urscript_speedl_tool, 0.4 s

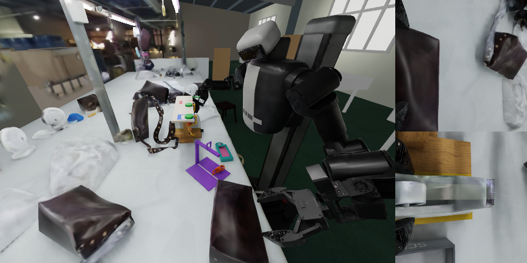R -91 567 1091, -49 87 -2, -4 0 100, 58. L 175 453 251, -80 57 18, 21 -3 98, 92. Camera 662, 0 52 86, 100 1 0

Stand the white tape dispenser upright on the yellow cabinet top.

speedl(in_tool([-0.006, 0.001, 0.013, 0.00, 0.00, 0.00]), a=5) # right
rq_move(207) # right
speedl(in_tool([0.000, 0.000, 0.000, 0.00, 0.00, 0.00]), a=5) # left
rq_move(0) # left
